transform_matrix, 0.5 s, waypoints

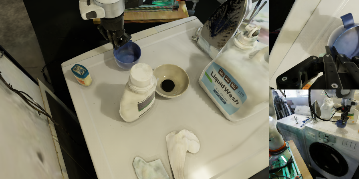R 591 -124 83, -2 -1 -100, 55 84 -2, 3. Camera 1047 -65 595, -46 1 -89, 4 100 -1
matrix: -0.836 0.549 -0.023 0.591 0.549 0.836 -0.006 -0.124 0.016 -0.017 -1.000 0.083; gripper: 0.003

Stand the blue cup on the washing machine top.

matrix: -0.852 0.524 -0.005 0.593 0.524 0.852 -0.001 -0.124 0.004 -0.004 -1.000 0.060; gripper: 0.000
